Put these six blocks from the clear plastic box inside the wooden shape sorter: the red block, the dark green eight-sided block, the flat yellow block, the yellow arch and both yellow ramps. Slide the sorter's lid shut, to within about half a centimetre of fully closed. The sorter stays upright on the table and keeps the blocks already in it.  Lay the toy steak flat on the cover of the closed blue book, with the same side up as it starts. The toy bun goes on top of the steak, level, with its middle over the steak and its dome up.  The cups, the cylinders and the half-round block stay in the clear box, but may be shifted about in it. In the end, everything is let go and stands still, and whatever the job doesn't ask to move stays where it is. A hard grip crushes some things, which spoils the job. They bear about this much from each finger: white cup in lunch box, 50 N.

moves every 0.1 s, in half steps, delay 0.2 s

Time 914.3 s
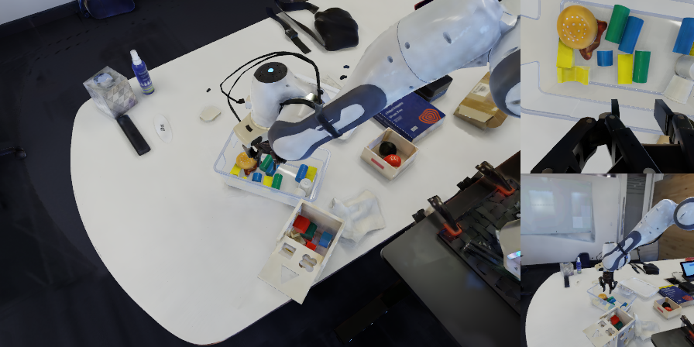C558 R504705386498600501598502480044e595573347

R481522506497494497500
R484520503
R486520502
R487518501
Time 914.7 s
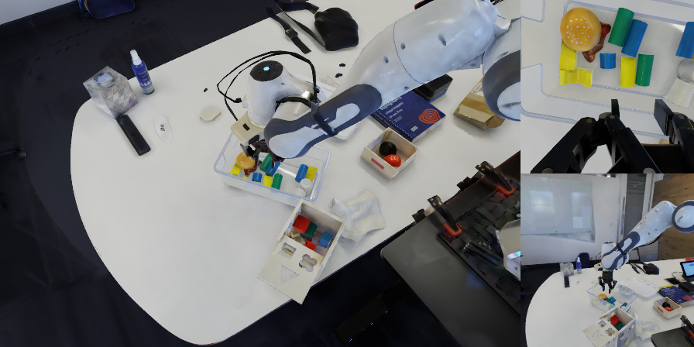C558 R502705388499600501598501482044e594575348

R489518499
R487516501
R489512502
R491506502
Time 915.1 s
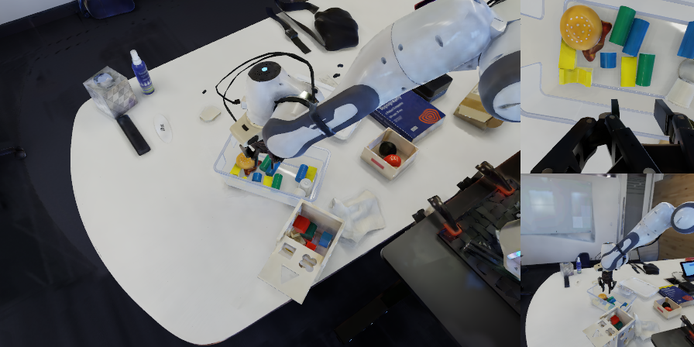C558 R502706388500600500599500483044e594577348

R496500501
R498496501
R502494499
R504496499
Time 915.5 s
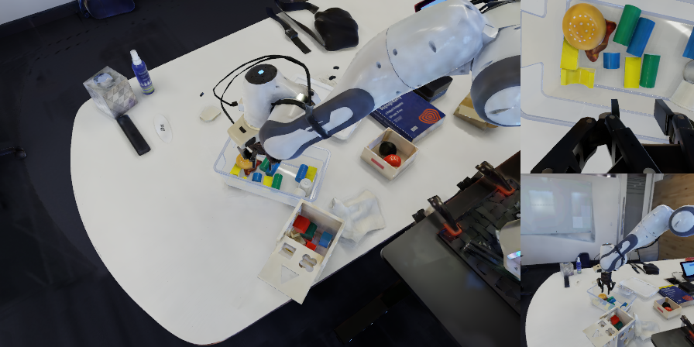C558 R500708388500600500599500484044e593579349

R504498499
R504498499
R504498499
R503498497
R503498497
R503498497
R504522499
R506544498
R504574499
R501596502
R493598504
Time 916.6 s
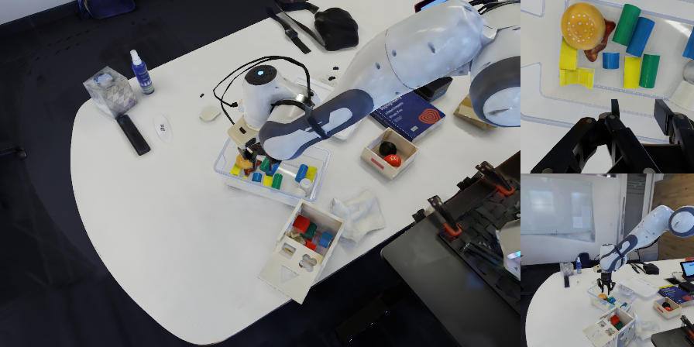C558 R501710388501600499599499484044e592581349

R485602507
R481600509
R477592510502500506500
R477578510502500506500
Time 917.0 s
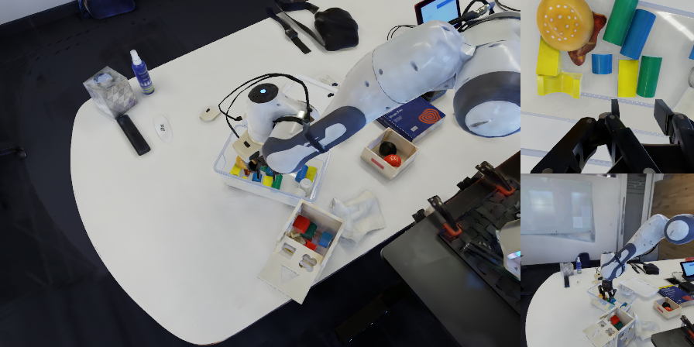C558 R504721387503600499599497484044e590586350

R475566511502500506500
R475544511502500506500
R475528511502500506500
R484522509
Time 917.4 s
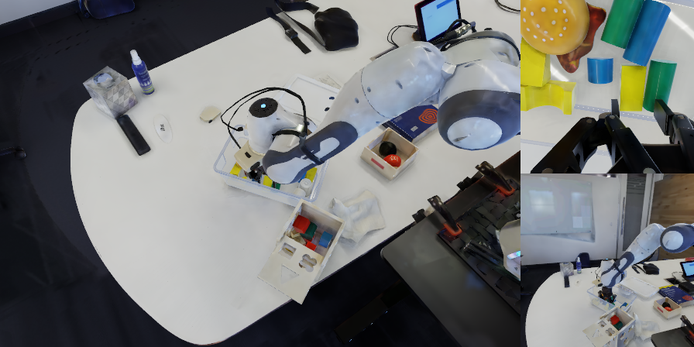C558 R504733387503600499599497484044e588595351

R491522508
R504520505
R514520504
R514520504
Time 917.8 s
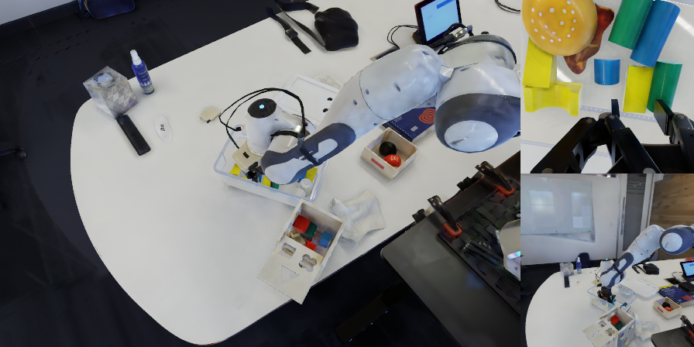C558 R502734387502600499599498484044e588597351

R518520503
R524520500
R521526500
R521532500
R520538501
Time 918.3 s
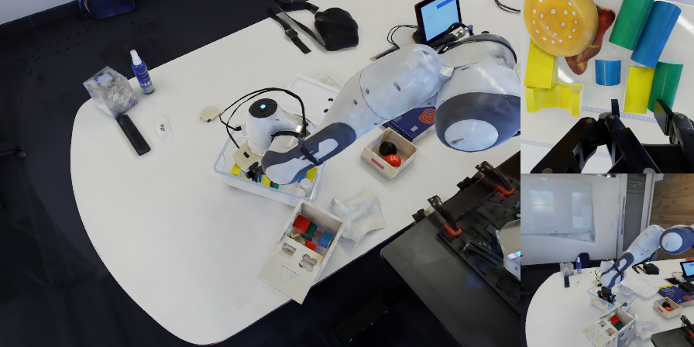C558 R502734388501600499599499484044e588597351

R520540501
R517546501
R517552501
R517552501
R517552501
R517552501
R517552501
R517552501
R517552501
R517552501
R517552501
R517552501
R517552501
R517552501
R517552501
R517552501
R517552501
R500500500
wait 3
R498468501e503476497
R493396504e516426494
R493326504e534376487
R501308502e539362484
R512352495e535386485
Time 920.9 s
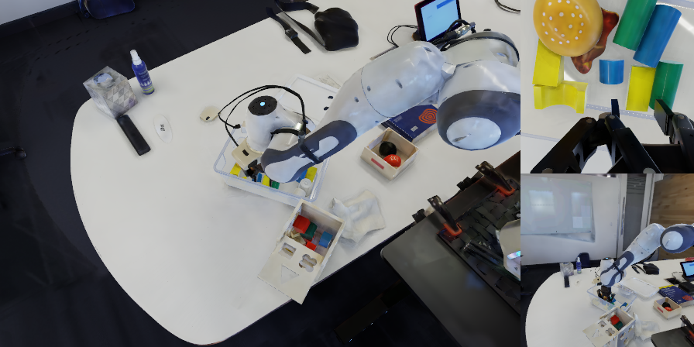C558 R500729388500600500599500484044e589594351

R523418490
R528476489
R525506489
R518512493
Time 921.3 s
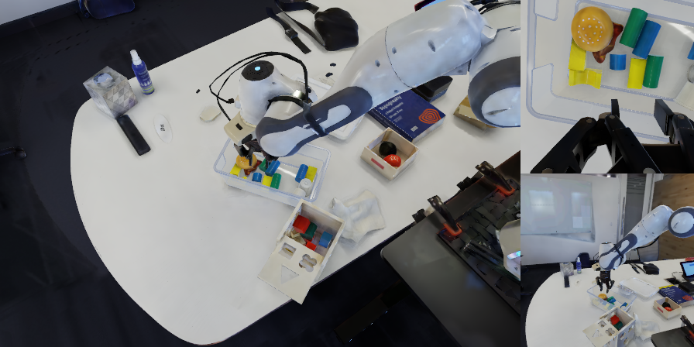C558 R498707389499600500599501484044e593580349

R510506496
R502498499
R498494501
R498492501
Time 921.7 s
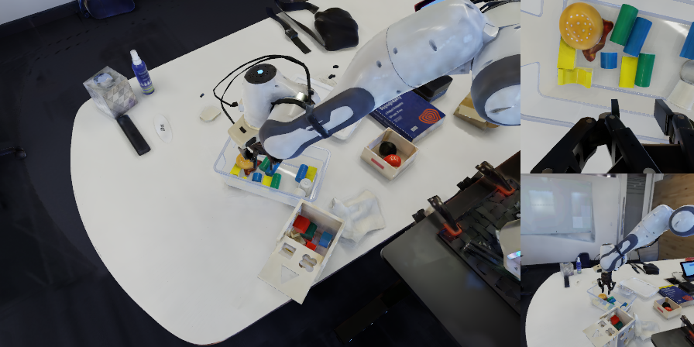C558 R501708388501600499599499484044e593579349

R498494501
hold
hold
hold
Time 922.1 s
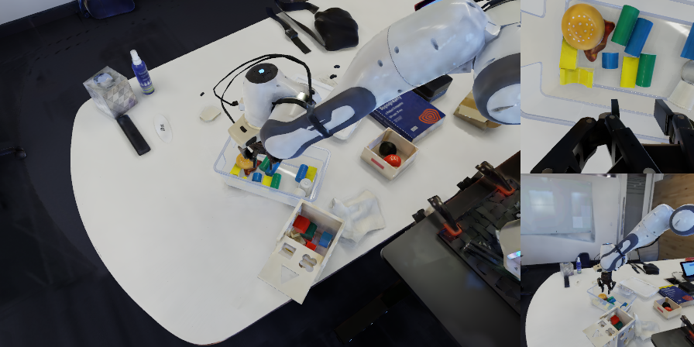C558 R501707388500600500599500484044e593578349

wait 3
R497524500500504500500
R496548501
R496576501500506500500
R493600504500506500500
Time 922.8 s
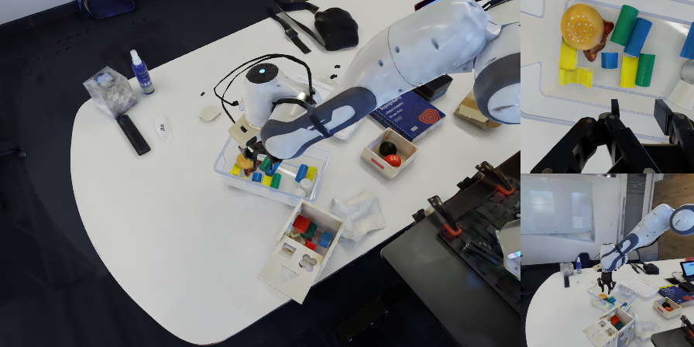C558 R501708388500600500599500484044e593578349

R488602505501506502500
R481606509501508502500
R477604510501508502500
R472596511501508502500
